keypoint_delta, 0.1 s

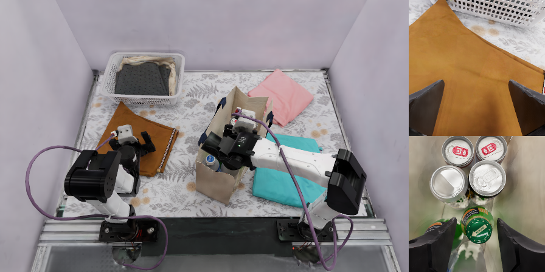R 114 800 451, 24 57 79, 96 -3 -28, 49. L -272 902 533, -13 19 97, 97 -17 16, 86. Camera 971, -1 86 52, 100 1 0

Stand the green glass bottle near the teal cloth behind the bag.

R503495495492499503501501501 L500500500
